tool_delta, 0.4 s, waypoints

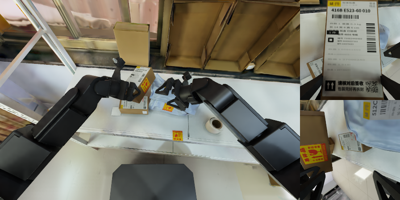R 58 469 282, -73 65 22, 62 76 -20, 82. L -74 451 303, 55 74 39, 81 -36 -46, 71. Base. Camera 651, 0 87 50, 100 0 0

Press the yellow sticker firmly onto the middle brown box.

R449576474454495486494 L520400494499496532484 B500500499
